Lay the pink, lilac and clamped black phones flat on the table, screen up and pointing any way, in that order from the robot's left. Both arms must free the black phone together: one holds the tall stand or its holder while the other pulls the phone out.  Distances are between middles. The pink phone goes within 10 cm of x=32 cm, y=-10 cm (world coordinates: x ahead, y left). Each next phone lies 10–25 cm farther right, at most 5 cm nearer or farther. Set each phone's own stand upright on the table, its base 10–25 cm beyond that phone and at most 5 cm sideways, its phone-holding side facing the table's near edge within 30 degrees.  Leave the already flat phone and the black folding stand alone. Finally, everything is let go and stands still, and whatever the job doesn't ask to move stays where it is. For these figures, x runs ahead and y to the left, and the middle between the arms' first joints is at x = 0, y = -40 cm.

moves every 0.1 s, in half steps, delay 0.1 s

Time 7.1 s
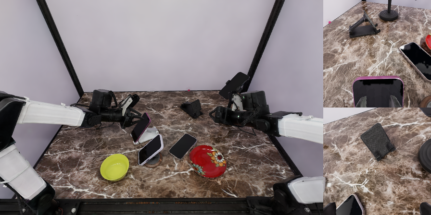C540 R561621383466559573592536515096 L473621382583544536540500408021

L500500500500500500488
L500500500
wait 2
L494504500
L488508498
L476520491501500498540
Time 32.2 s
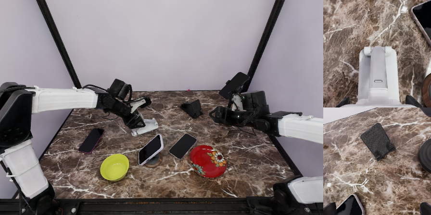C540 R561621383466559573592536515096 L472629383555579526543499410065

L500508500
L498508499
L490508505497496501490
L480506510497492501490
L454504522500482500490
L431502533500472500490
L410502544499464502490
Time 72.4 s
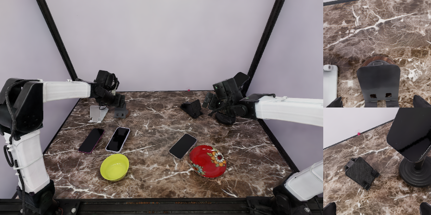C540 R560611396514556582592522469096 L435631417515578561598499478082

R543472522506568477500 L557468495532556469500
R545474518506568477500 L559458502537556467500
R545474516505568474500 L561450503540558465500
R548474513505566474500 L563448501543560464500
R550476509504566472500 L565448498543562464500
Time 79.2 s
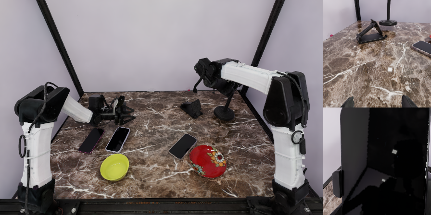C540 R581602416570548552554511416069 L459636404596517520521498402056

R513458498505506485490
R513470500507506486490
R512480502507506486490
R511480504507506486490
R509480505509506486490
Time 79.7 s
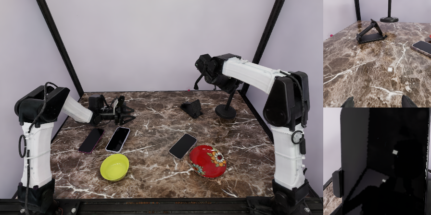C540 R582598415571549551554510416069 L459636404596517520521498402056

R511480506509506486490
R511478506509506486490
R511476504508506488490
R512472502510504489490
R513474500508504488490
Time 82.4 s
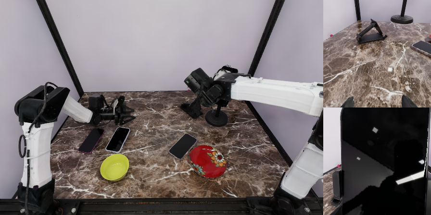C540 R556593392546539580584509447069 L459636404596517520521498402056

R392516474493454508490
R391514478492454510490
R385514484492452510490
R379514487492450512490
R378514490492450512490
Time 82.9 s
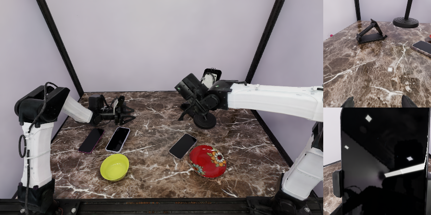C540 R540593388530539587593507465069 L459636404596517520521498402056

R371520498492448510490
R365524505490446509490
R361528510490446509490
R354530516490444509490
R348522522492442512490
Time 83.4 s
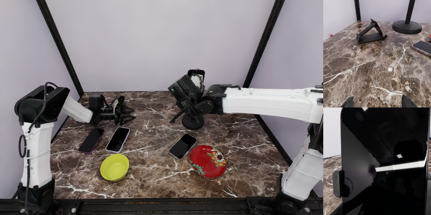C540 R526596388513541590599504484069 L459636404596517520521498402056

R347508524495442515490
R344500531497440520490
R345498536497438520490
R347498536499438521490
R348500543499438521490
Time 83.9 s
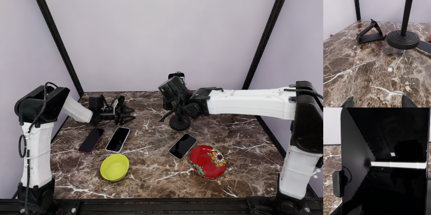C540 R508601393494545589600501506069 L459636404596517520521498402056

R357498551499438521490
R365494551500440523490
R376492545502444524490
R387490532503448527490
R395486522505450527490
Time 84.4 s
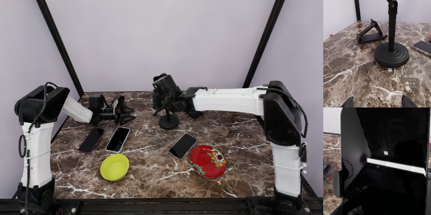C540 R497608401481550585598500522069 L459636404596517520521498402056

R400478517505454527490
R409478510505458527490
R416486504504462525490
R424490498504464525490
R427496497502466524490
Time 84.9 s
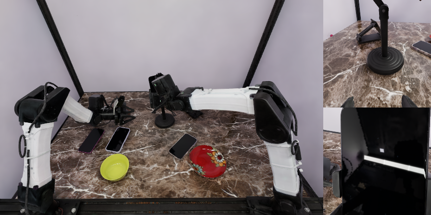C540 R492609405473548583595502530069 L459636404596517520521498402056

R427502497502466524490
R429508496500468523490
R432514495501468522490
R434512493499468521490
R438512490499468521490
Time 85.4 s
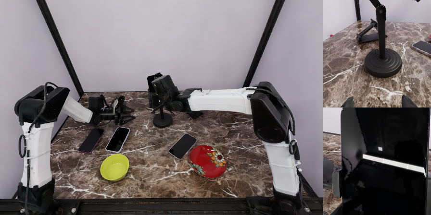C540 R490610406471546584595503531069 L459636404596517520521498402056

R440512489498468518490
R441512487498468518490
R441512487498470518490
R441512487498470518490
R443510488496470518490
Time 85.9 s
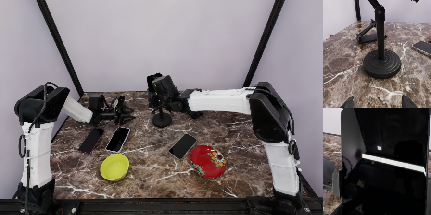C540 R489610407470545584595504532069 L459636404596517520521498402056

R448510486495472515490
R453508483493474513490
R460506481494476511490
R469506480493480508490
R476506483494484506490
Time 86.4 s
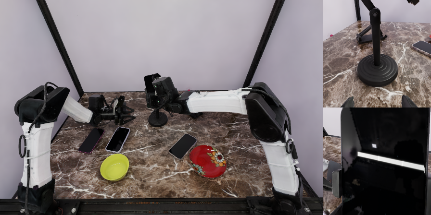C540 R486610408463542583593508537069 L459636404596517520521498402056

R482506485494488504490
R486504486495490502490
R491504490496494501490
R496504492
R499504496
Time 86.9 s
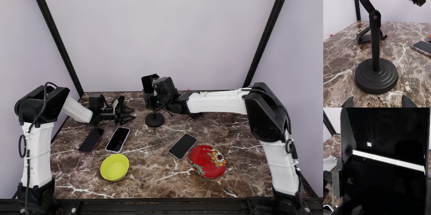C540 R483611406457543580590511542069 L459636404596517520521498402056

R499504496
R499504496
R499504496
R499504496
R501502496
R499502496
R501502496
R501502496
R501504496
R501502496 L508502503
R501504496 L513504505
R501504496 L532510511
R501502496 L549514518
R501502496 L571514527
R501502496 L583512536
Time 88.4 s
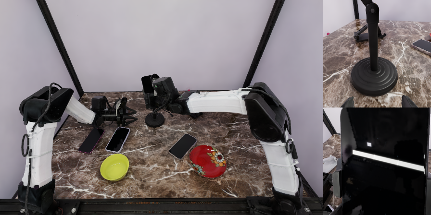C540 R483611406457543580590511542069 L465640404597518518519497402056

R501502498 L583508540503494499500
L574504541503492499500
R501504498 L552500533503492499500
R501504498 L542496532503492499500
L536492530503492499500
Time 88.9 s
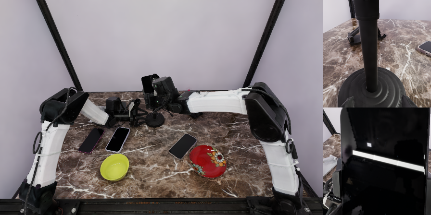C540 R483611406457543579590511542069 L478643407597518517518497402056

L536492530503492499500
L534492523503494499500
L529492519
L525494520
L522492521
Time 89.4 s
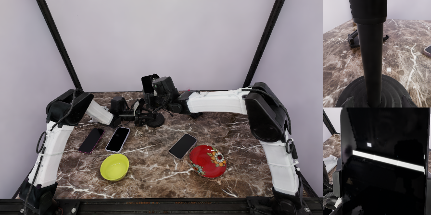C540 R483611406457543579590511542069 L483644409597519518519498402056

L525492520
L519492518
L518490515
L515492516
L514490515501496498471
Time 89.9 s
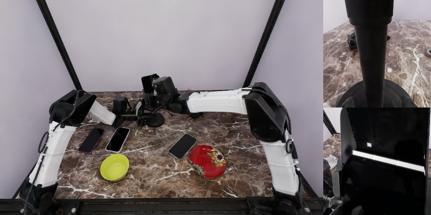C540 R483611406457543579590511542069 L485645410596519519519498402056

L512490515501496498471
L509490512501496498481
L508490513
L508490513
L508490513
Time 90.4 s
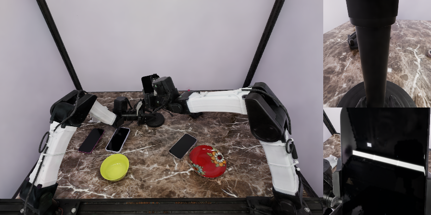C540 R483611406457543579590511542069 L486645410596518519520498402028

L507490511
L504492506501498498473
L501496503500498500473
L499496504500498500484
L499498504500498500484
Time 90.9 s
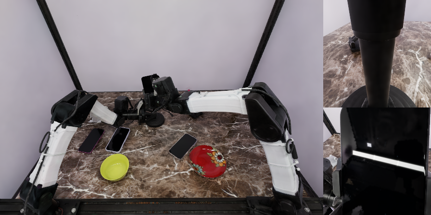C540 R483611406457543579590511542069 L487644411596518519520499402017

L499498504500498500484
L499498504
L499496504
L499496504
L499498504
L499498504
L499498504
hold
hold
hold
L499498504
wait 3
R501504496
R503508492
R506516483
R506524477
R508532467
R509536463
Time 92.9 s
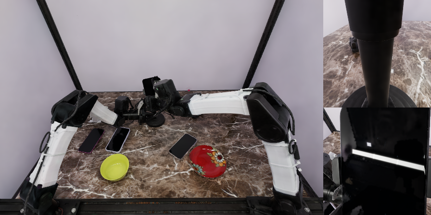C540 R485614403457544579590511542069 L488644411596518521521500402017

R509538458
R509538458
R508538460 L497498497
R508536460 L499498497
R506530464
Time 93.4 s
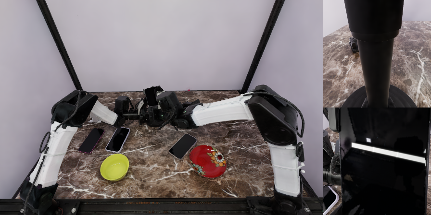C540 R488623394457545578590512542069 L488644411596518521521500402017

R505524468
R501508479507500505490 L499500497
R500466513514508514490 L500502494
R500442536520514520490 L500502494
R498432540522514523490 L500502494
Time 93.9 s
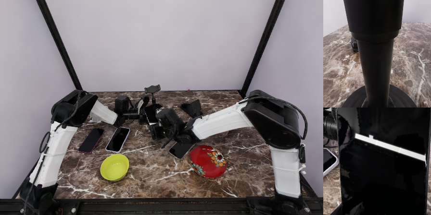C540 R489637382457556571587507548069 L488643412596518521522497403017

R502434541522516523490 L500502494
R501434539524516523490 L500502494
R497428537525516526490 L500502494
R494426536524516528490 L499500496
R491420542524516528490 L499500496
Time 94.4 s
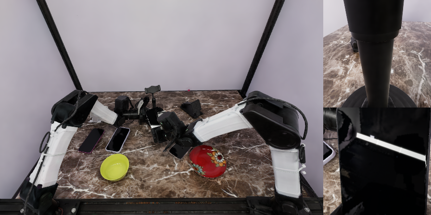C540 R491641379457558570587506549069 L488644412596518521522498402017

R491414548526518528490 L499500496
R492410552526518528490 L499500496
R492410552526518528490 L499500496
R494412553525518526490 L499500496
R494412553525518526490 L499500496
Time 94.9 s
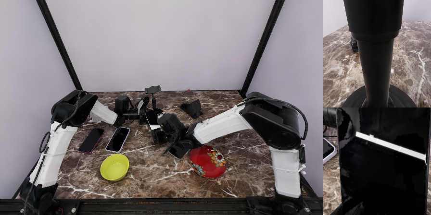C540 R491641379456557570587506549069 L488644412596518521522499402017

R494414551523518525490 L499500496
R493420544522516523490 L499500496
R491428537518512521490
R490442528515508518490
R491464518509504512490
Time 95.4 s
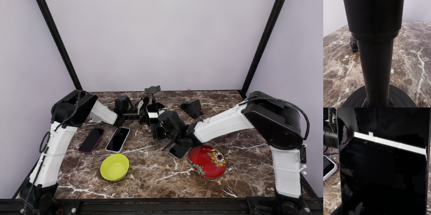C540 R490632384457546578589509544069 L487644412596518521521499402017

R494486506502500505490
R496504499
R498512495
R499514496
R499514496
R499512496
R499512496
R499512496
R499512496
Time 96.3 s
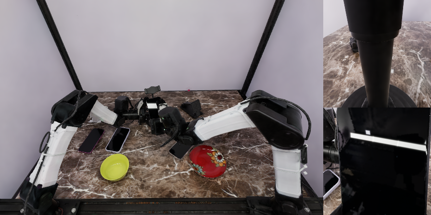C540 R489629385457543579590512543069 L487644411596518521521499402017

R499512496
R501512496
R501510496
R503510499
R503508499
